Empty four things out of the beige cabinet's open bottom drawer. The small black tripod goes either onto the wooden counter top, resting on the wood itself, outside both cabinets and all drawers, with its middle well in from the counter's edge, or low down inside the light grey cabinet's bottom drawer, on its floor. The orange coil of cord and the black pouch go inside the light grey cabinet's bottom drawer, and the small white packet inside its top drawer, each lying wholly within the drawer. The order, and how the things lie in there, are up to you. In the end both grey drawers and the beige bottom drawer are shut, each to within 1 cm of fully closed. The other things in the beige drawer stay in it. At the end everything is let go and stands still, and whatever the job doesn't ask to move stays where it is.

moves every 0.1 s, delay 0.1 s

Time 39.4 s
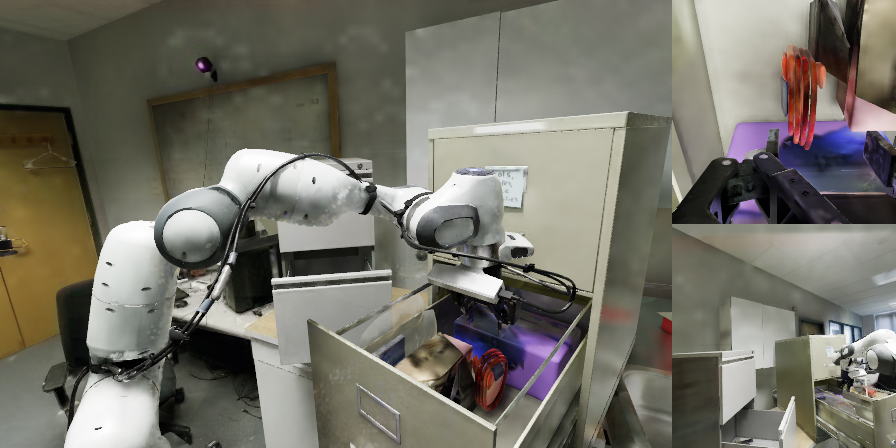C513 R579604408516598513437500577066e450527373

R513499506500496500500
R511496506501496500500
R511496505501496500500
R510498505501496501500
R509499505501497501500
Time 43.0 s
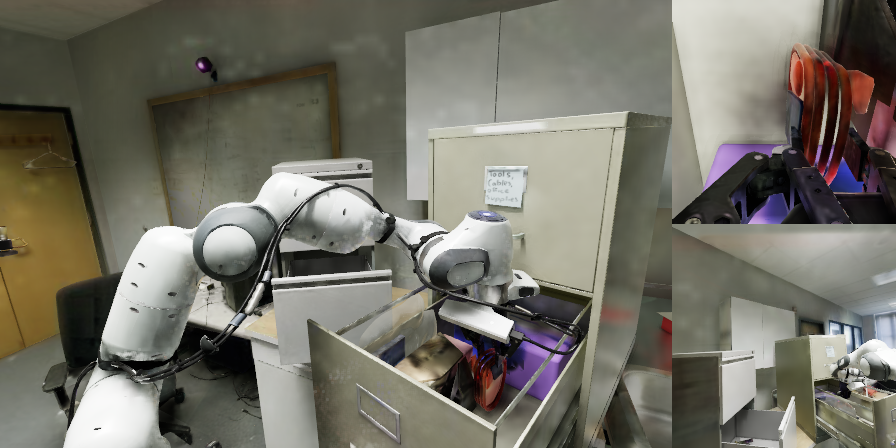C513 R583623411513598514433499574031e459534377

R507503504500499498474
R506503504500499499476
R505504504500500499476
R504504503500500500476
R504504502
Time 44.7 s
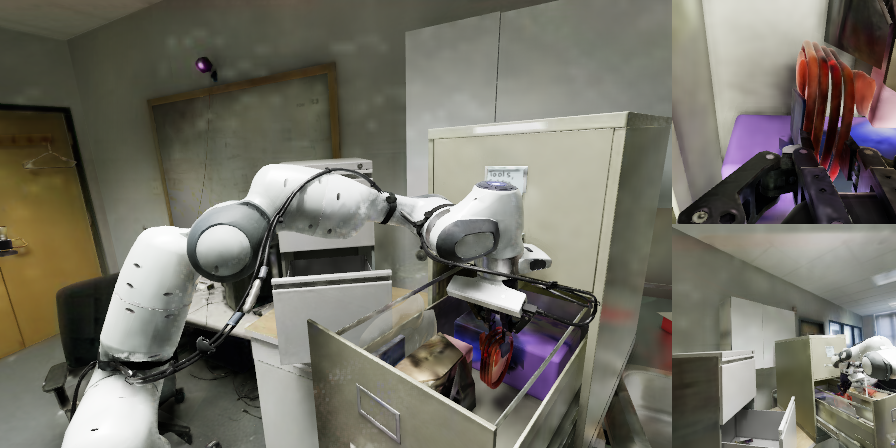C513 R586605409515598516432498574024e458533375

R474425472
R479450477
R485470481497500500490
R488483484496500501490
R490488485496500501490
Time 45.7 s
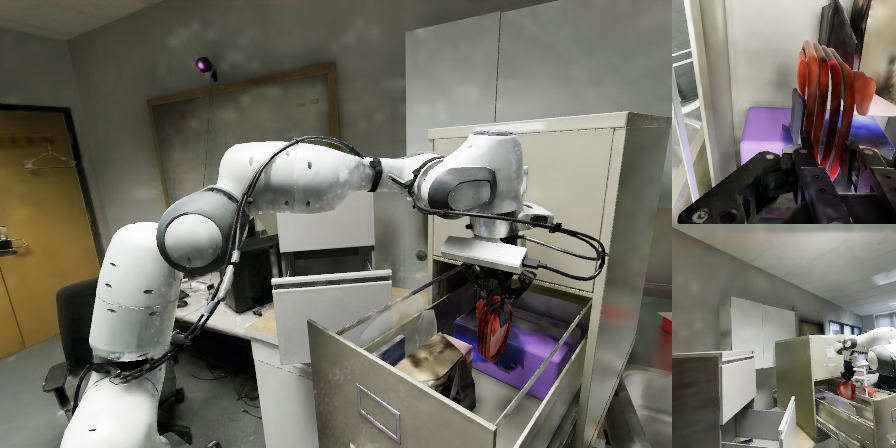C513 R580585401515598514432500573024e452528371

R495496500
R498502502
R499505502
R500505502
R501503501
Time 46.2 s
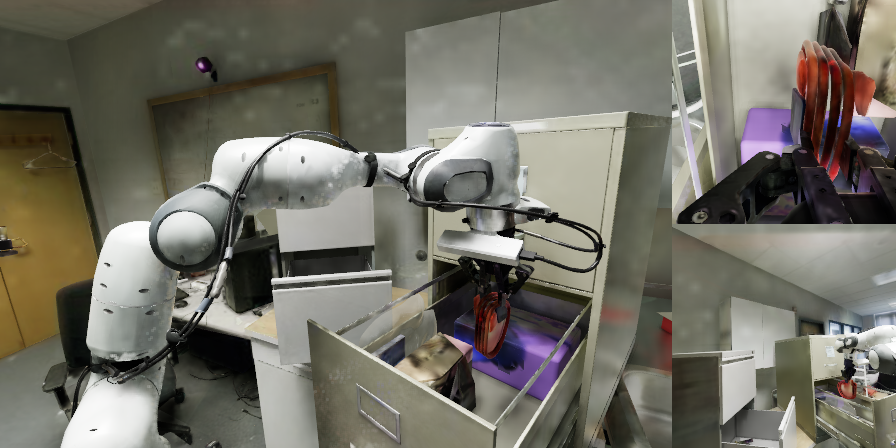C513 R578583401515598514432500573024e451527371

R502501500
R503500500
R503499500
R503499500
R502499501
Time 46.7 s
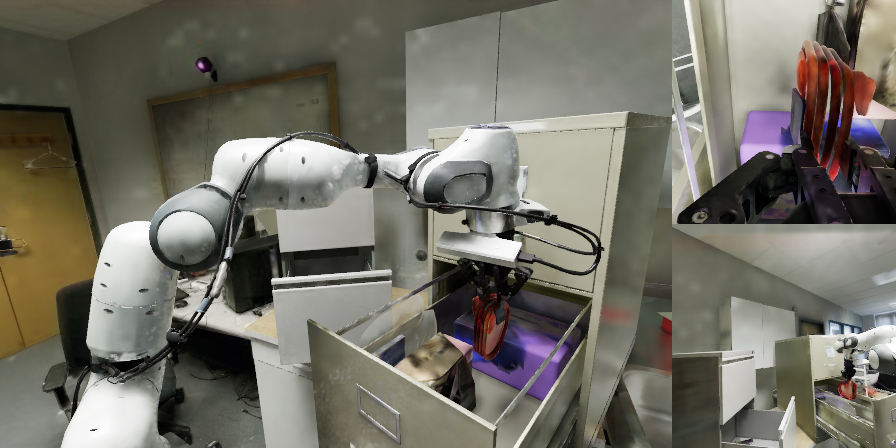C513 R578584401514598514432500574024e451527371

R502500500
hold
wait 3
R492487507500498499490
R483474514499496498490
R469455527498493497490
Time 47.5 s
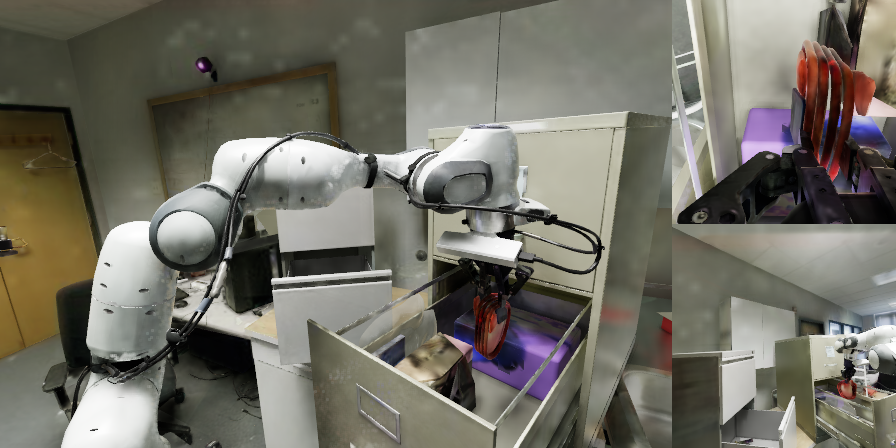C513 R579583402516598514432501573024e450526371

R456441537497491497490
R444436547497490498490
R438436551498489498490
R439446554499489499490
R442456554500489500490
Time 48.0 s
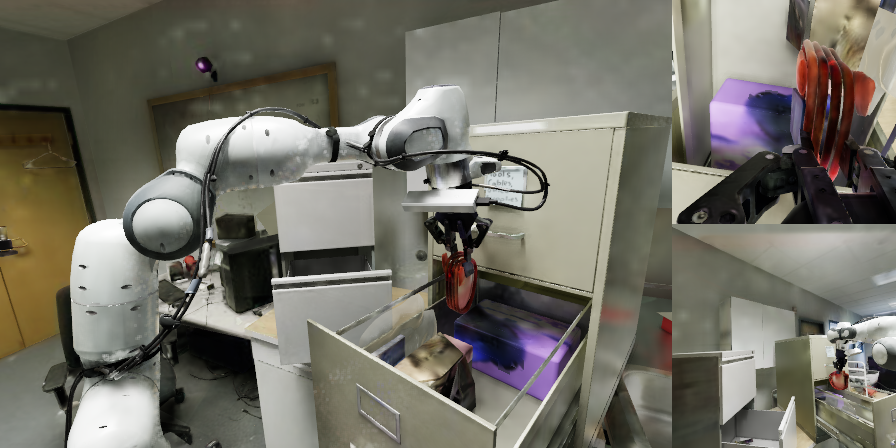C513 R564562417520597514424507565024e440522371

R446468558502489502490
R448477561502489503490
R451485568504490504490
R452490574505490504490
R454498581507490505490
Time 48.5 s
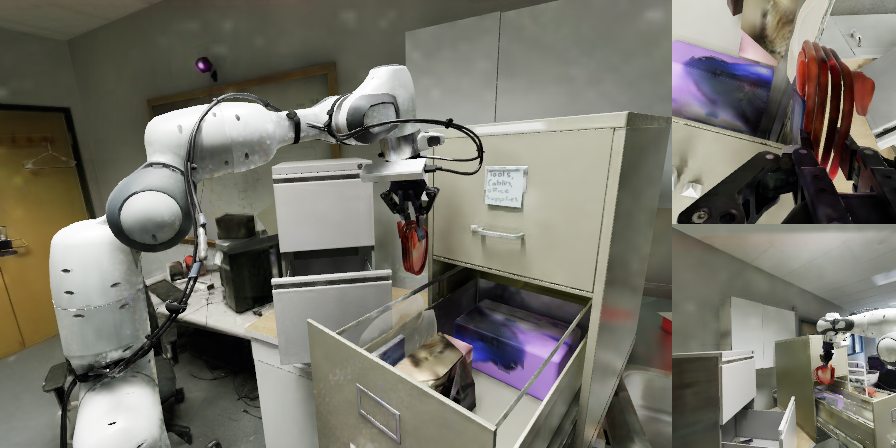C513 R545551441519596519416506554024e432519372

R456503586508490506490
R462511589509491507490
R469517592510492507490
R475526594509492506490
R478532594508492506490
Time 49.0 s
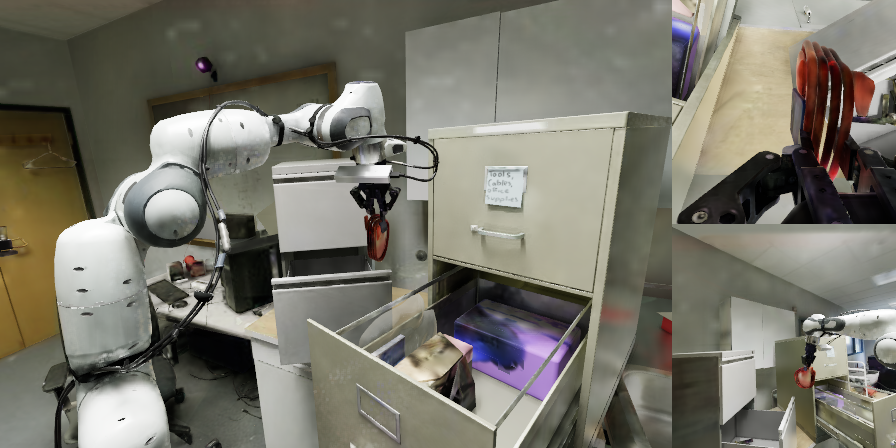C513 R527554471511595528410497544024e431520377

R480537591507493506490
R480540588506493506490
R482544582504493506490
R482547578503493505490
R483554575501493504490
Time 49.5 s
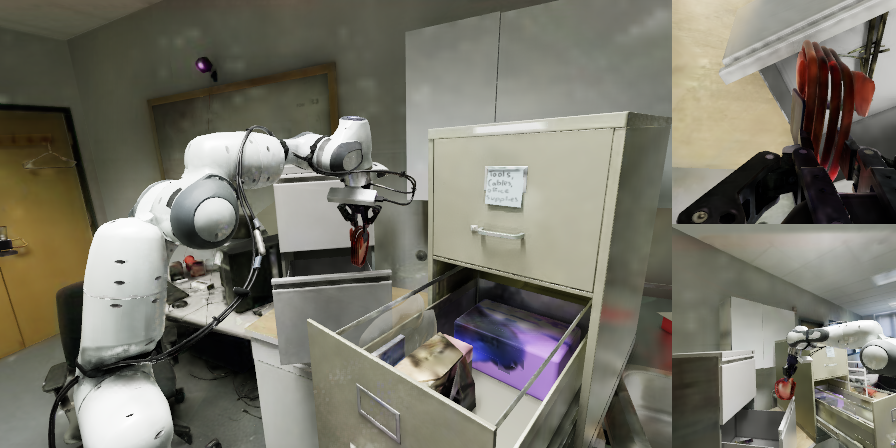C513 R517570500503594533407491535024e437525389

R484560574500493503490
R488568569498494501490
R493573566497496499490
R499579560496499496490
R503582555496501494490
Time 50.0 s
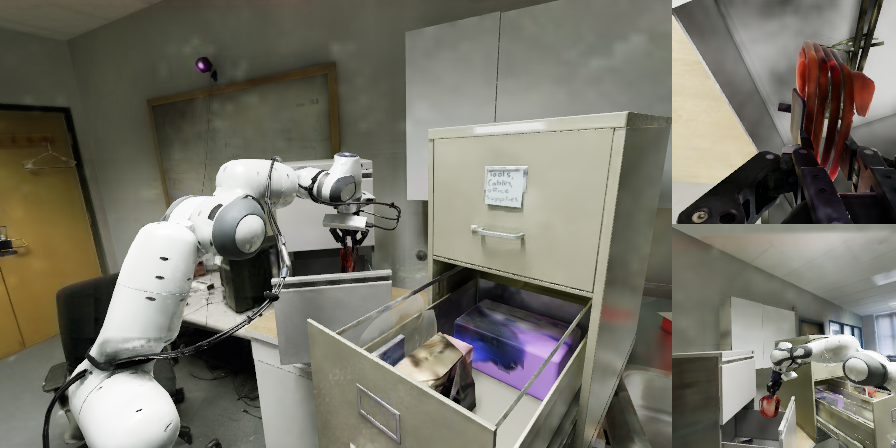C513 R509595524500595530404491528024e442536403

R507583548497503493490
R510583542498504493490
R513578532498504493490
R514574524499504494490
R513559516499503496490
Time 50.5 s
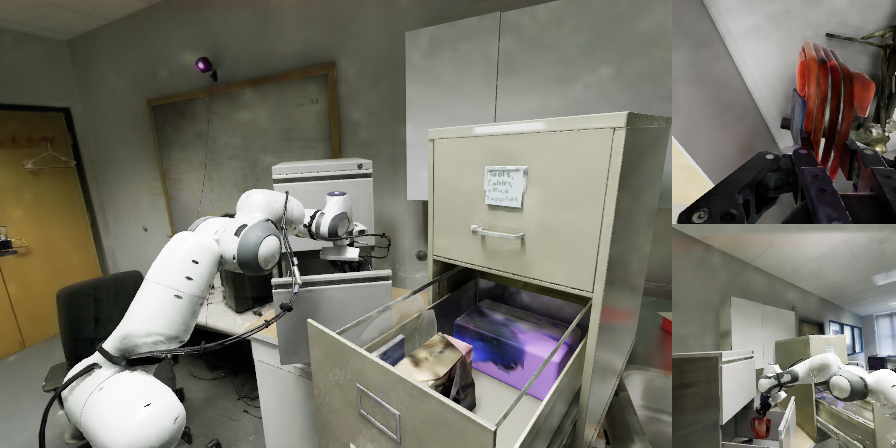C513 R507627538508596526405500530024e445549416

R512545510500502498490
R511529506
R510517504
R509508503500502499525
R508506502500502499525
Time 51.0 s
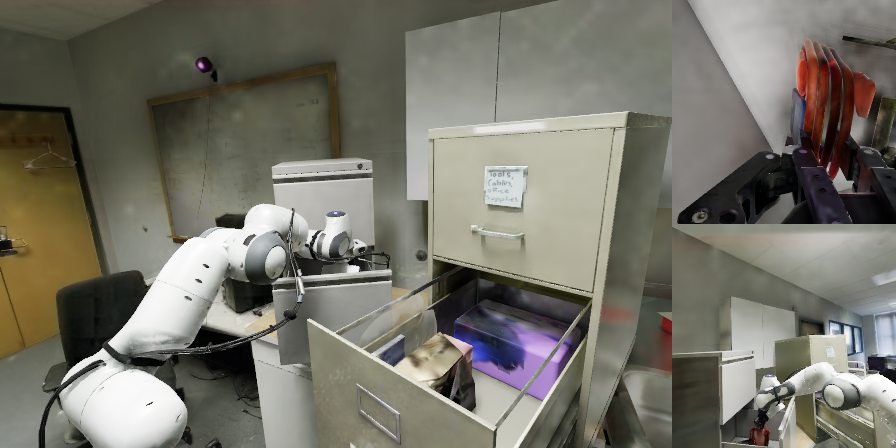C513 R509642541511596526405502532024e446556421

R508506502500501499525
R507507500499501500517
R506508499498501500508
R506509499
R505509499
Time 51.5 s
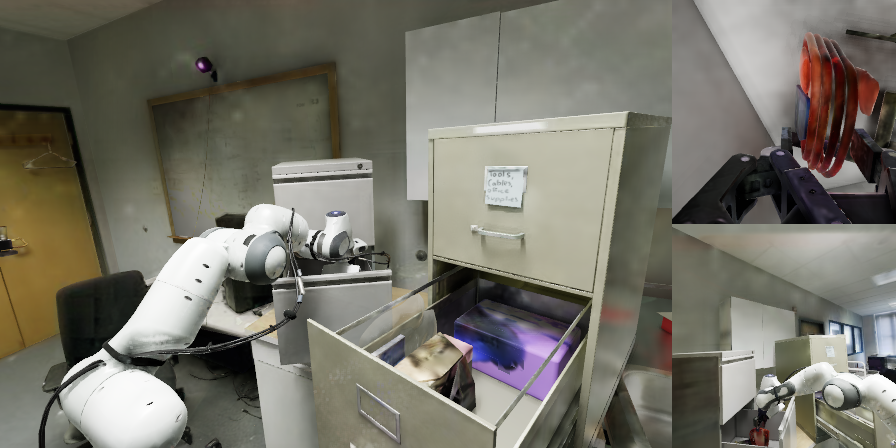C513 R510641542512596527405503532049e446556421

R502508500
R501505500
hold
hold
R499498499
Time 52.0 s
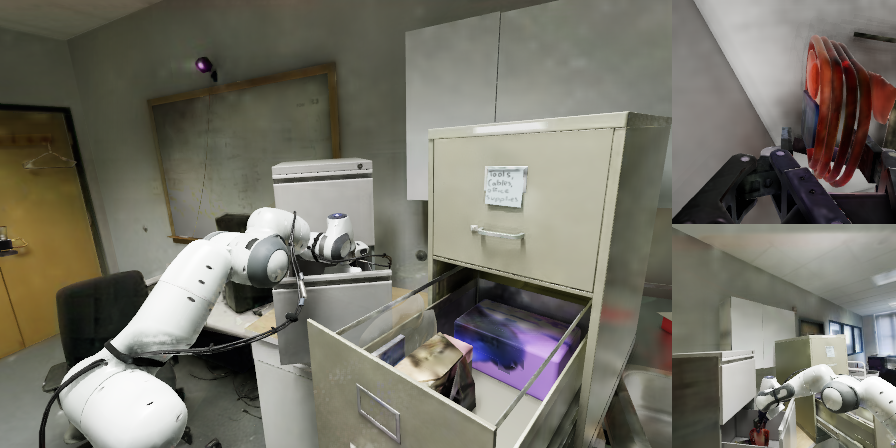C513 R511644542512596525406503533049e447558422

R499499498
hold
R499500498
R499500498
R499500498
R499500498
R499500498
R499500498
R499500498
R499500498
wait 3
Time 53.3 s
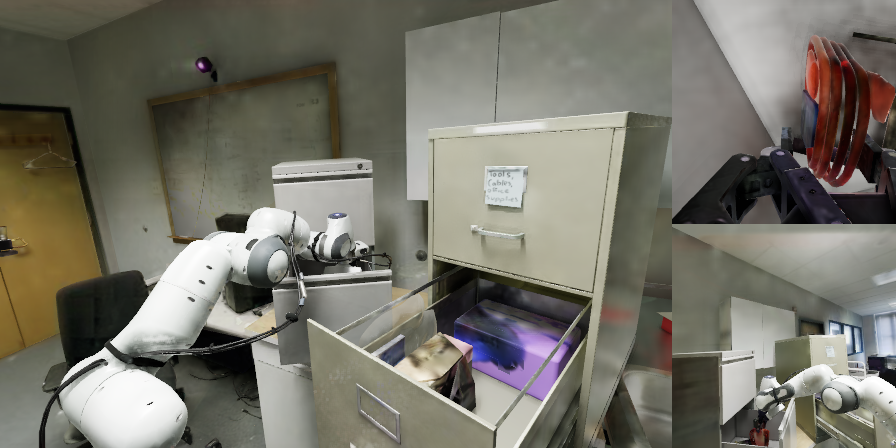C513 R511644542512596525406503533049e447558422

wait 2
R500487499
R500476500
R500462497500500500491
R500452494500500501491
R501440483499501501493
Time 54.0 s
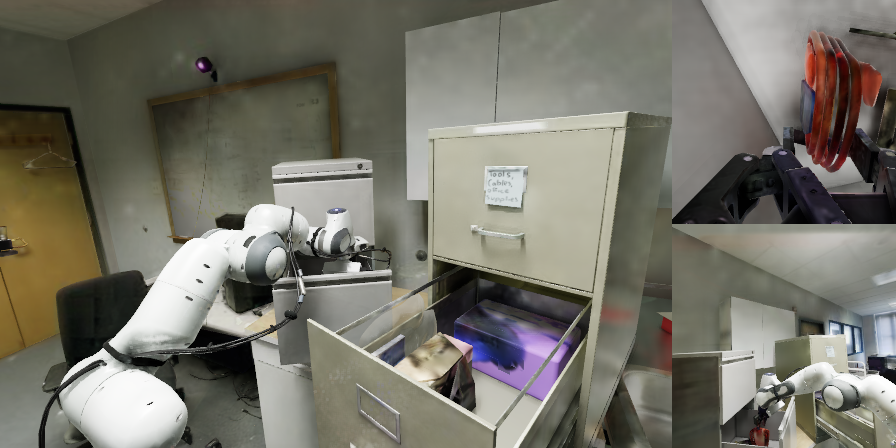C513 R511637541513596525406504533043e446555420

R503433473498502501500
R506429457498504501500
R507430445497505501500
R508436432497506502500
R508441425498507503500
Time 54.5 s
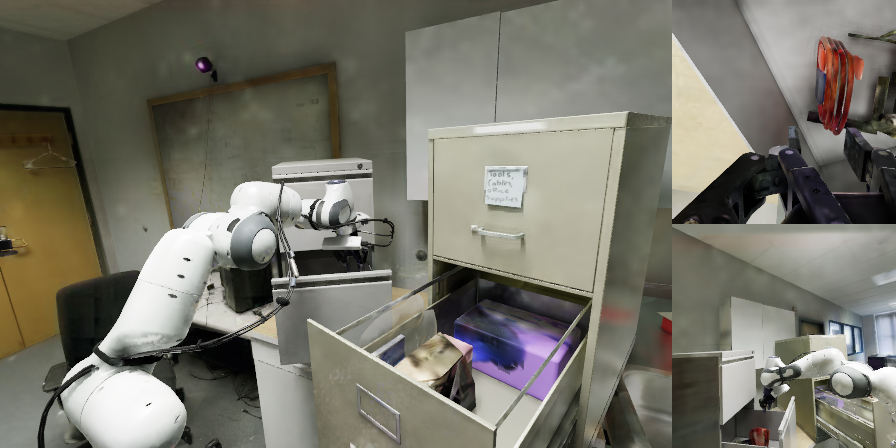C513 R514612530515596523407505537039e443543411

R509450421499507503500
R509456421500507504500
R510463421501507505500
R512467421503506505500
R516471420504506505500
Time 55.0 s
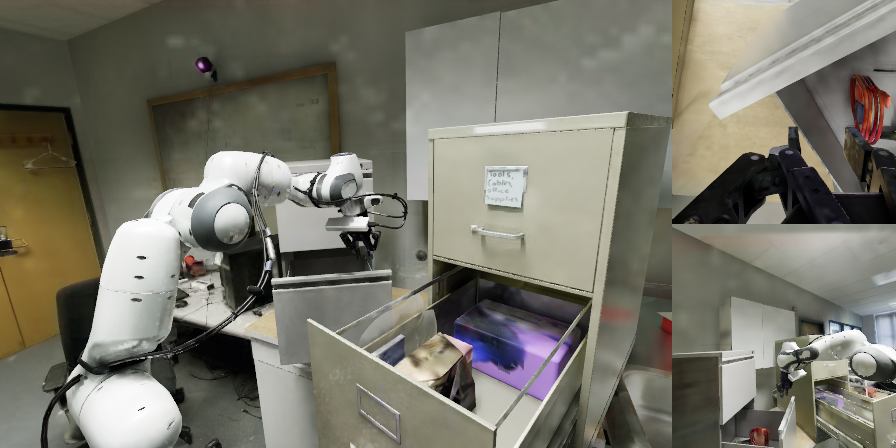C513 R523591498516597518413505549039e437527392

R518474418504506505500
R520478419504505505500
R521480422504505505500
R523484426505504506500
R525487429505504506500
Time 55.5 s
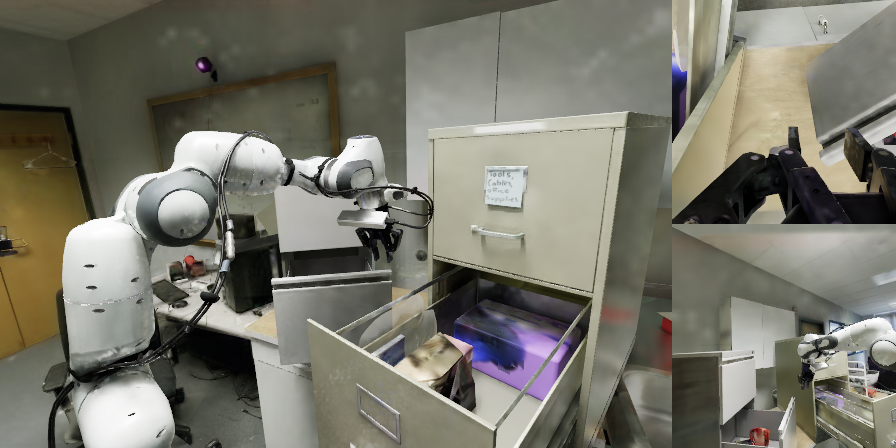C513 R533582468515597519419501559039e432520379

R529491430504504506500
R532494429504504507500
R535500431504504507500
R538504432504504508500
R540510436503503509500
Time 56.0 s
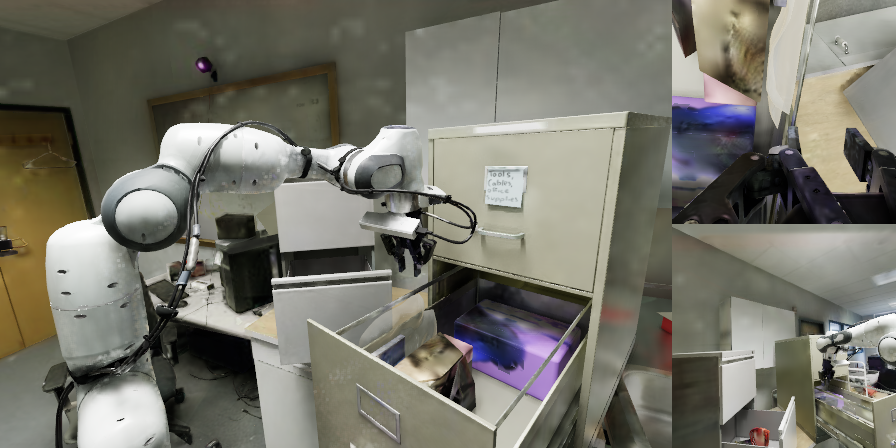C513 R546581433509598519428493569039e432519371

R542515441503502509500
R547526446503502510500
R551535449502501510500
R548545461502500510500
R544552472502499509500
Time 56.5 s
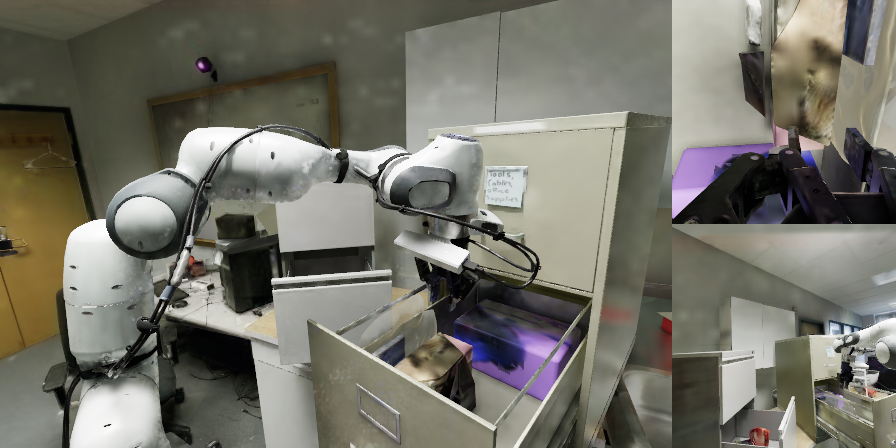C513 R557589408499598520435484574039e440521369

R534547491502498506500
R525539504502497503500
R519521512503496501500
R517507514503496498500
R517498514503497497500
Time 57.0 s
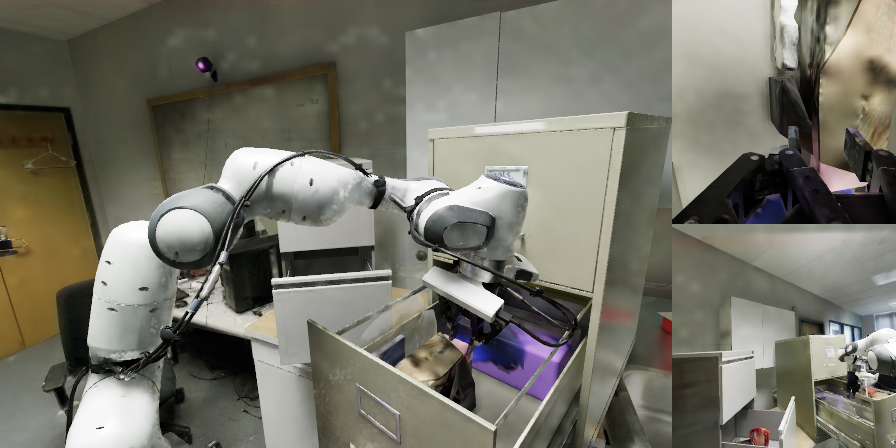C513 R562605400490598519438479576039e451527372

R516496513503497497500
R515497513503497497500
R514498512503497497500
R513500511503497498500
R511501508502498498500
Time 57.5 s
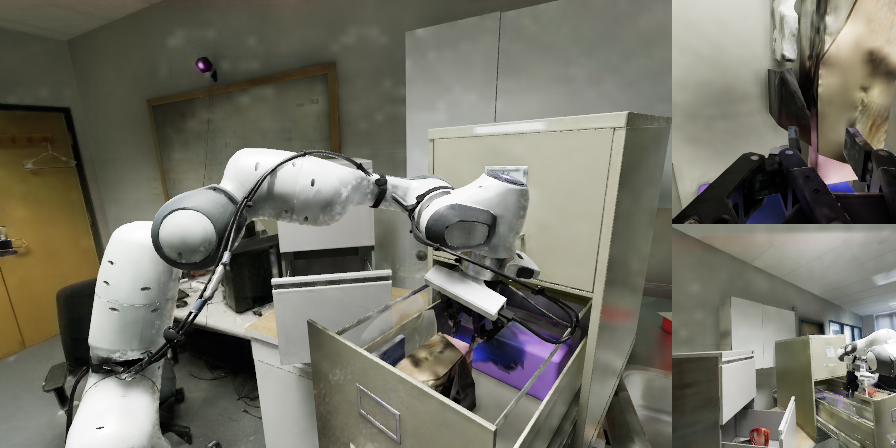C513 R564604403492598520436479574039e452528372

R508502504
R504501501
hold
R499499498
R498498498
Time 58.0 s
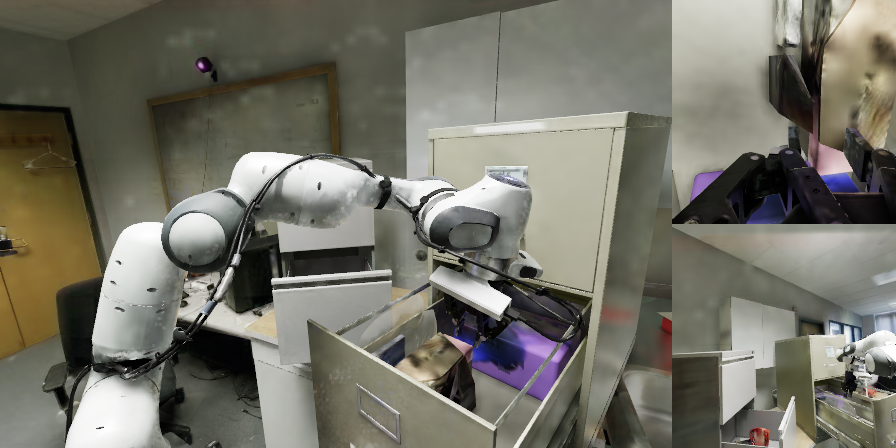C513 R567605404492597521435479573039e453529373

R498499499
R498499500
R497499500
R497499500
R497499500
R498499500
R498499500
R497511504500499500500
R497523508
R497536512500498500500
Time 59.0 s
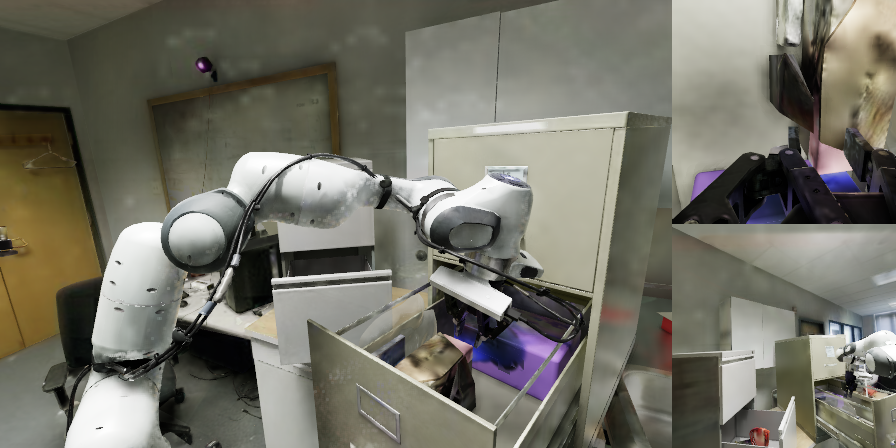C513 R567606405493597521435479573039e454529373

R497546515
R499543511
R501537507
R504529501
R506522498
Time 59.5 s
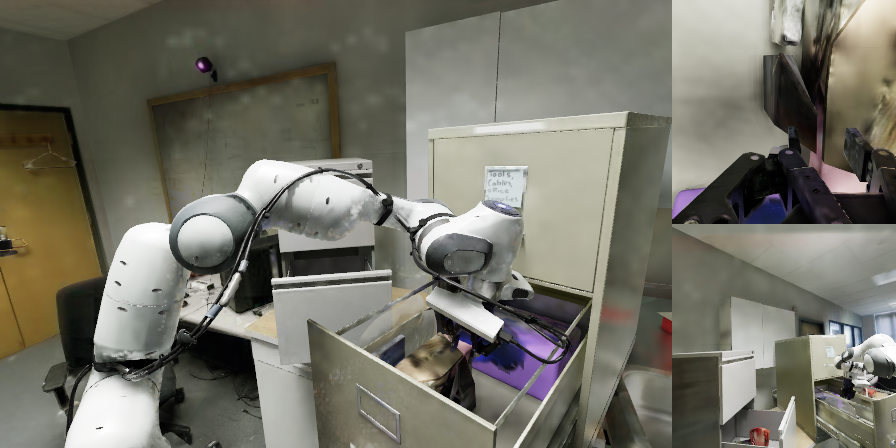C513 R566618408492597522434479572039e455530374

R508519496
R509517494
R509519493498499499500
R508521494497499498500
R507522496495499497500
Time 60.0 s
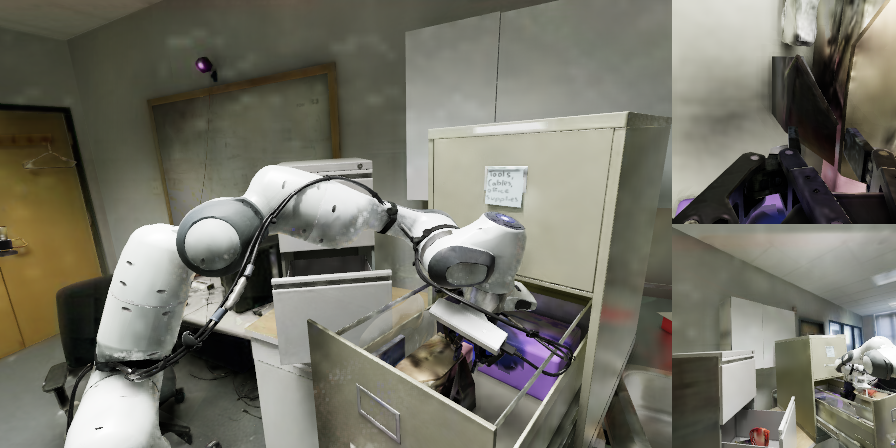C513 R568623407493597521434479572039e456531375

R504522498494499496500
R501517500494499497490
R498512501495499498490
R496508501496499499483
R496505499496500499491
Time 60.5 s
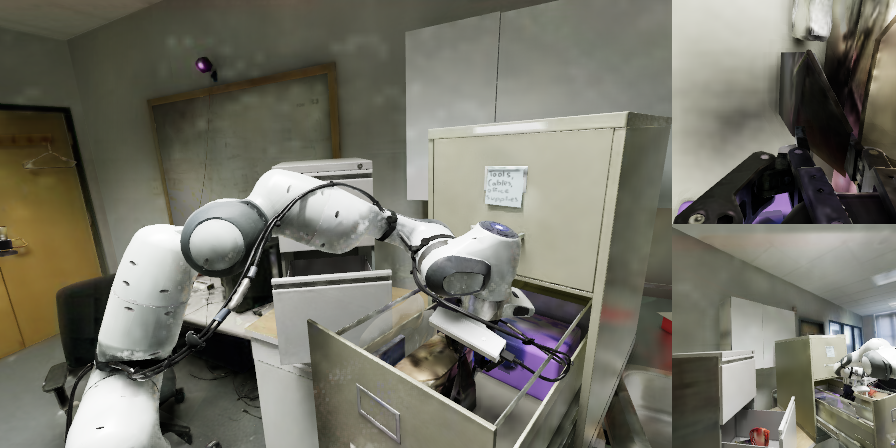C513 R569627408496598520433482572028e457532376

R496504498496500499473
R496504497496500499481
R496504496496500500482
R495504496496500500490
R495504496496501500490
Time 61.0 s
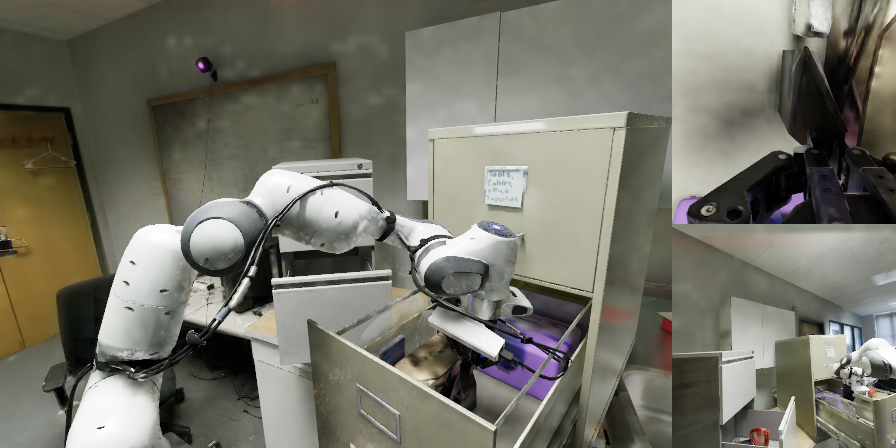C513 R569628409496598520432483572011e457532376

R495504496496501500490
R495504496496501500490
R495504496497501501490
R496504496
R497504496
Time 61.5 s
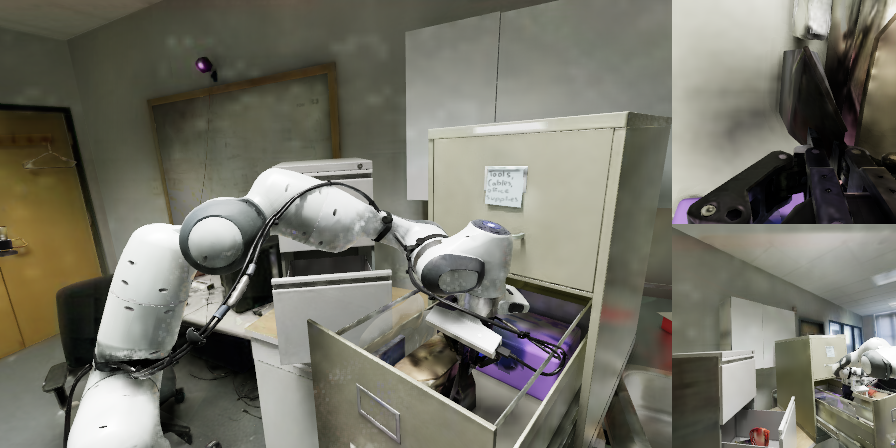C513 R568628409497599517432486572010e456531377

R499495494
R500486492
R501476491
R502467492
R504457494
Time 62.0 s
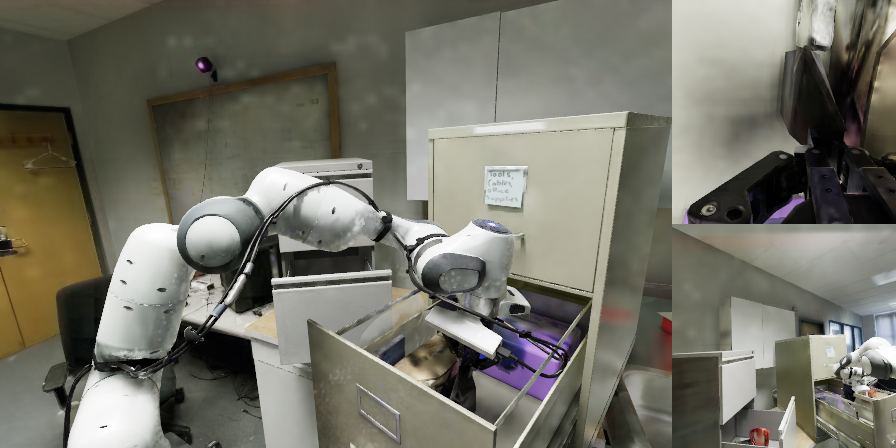C513 R567627406496599515433486573010e455531376

R506450497
R506442497
R505437496
R504429494
R502424493
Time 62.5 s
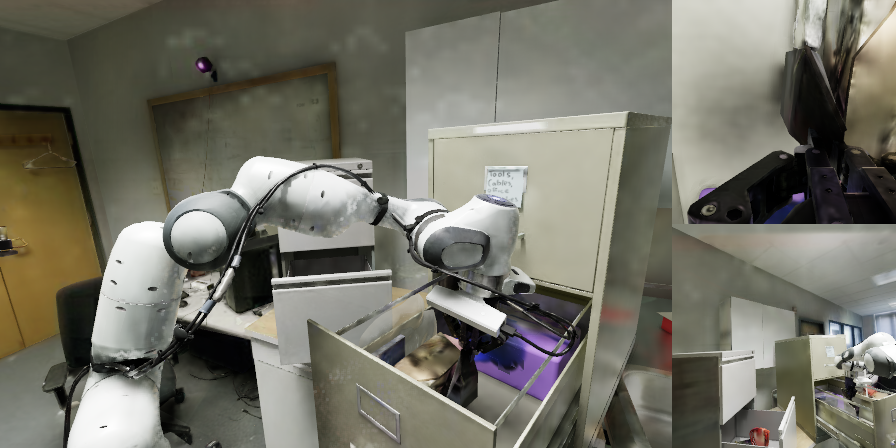C513 R567613402496599515433486573010e452528374

R502430495
R502439497
R504458500
R505474502
R506484503
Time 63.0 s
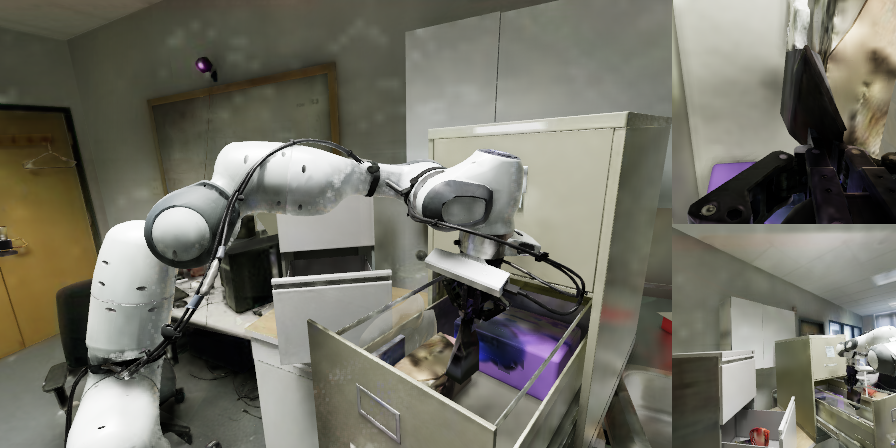C513 R565595400496599515434486573010e449526372

R507488504
R507488504
R507488504
R508488504
R508490504
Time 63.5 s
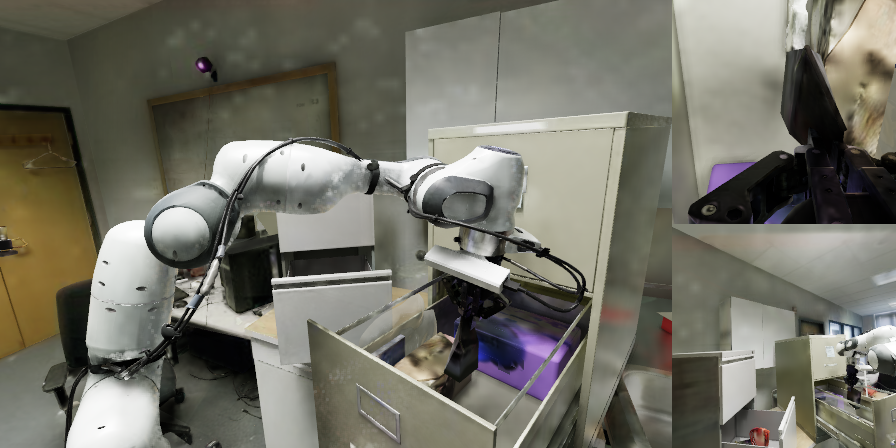C513 R565593399495599515434486573009e450526372

R507492505
R505496504
R503498504
R501500503
hold
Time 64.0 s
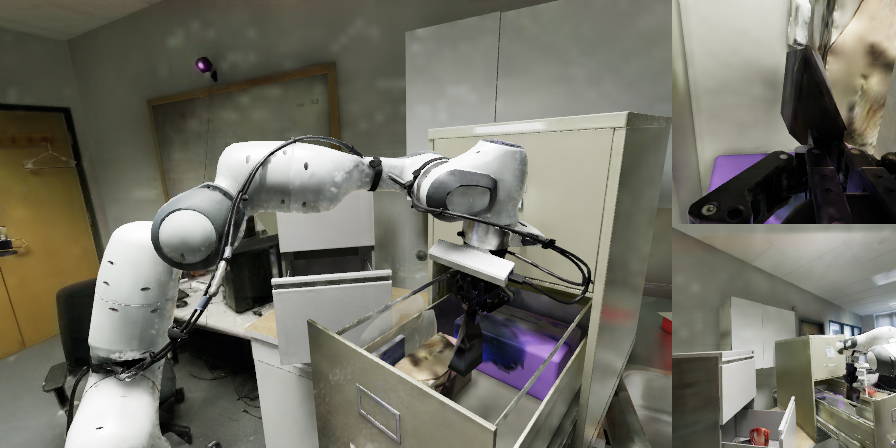C513 R567591400496599515433486573009e451527372

hold
hold
hold
hold
hold
